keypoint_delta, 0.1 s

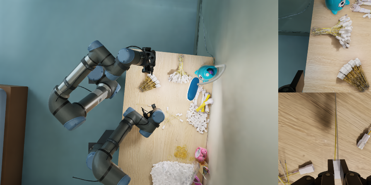R 129 1923 -194, 0 100 0, -42 0 91, 11. L 83 1562 138, 49 87 -2, -2 -1 -100, 87. Camera 1995, 0 100 -3, 100 0 0

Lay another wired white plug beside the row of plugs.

R482502505492499508508500491 L500500500500500496500500505
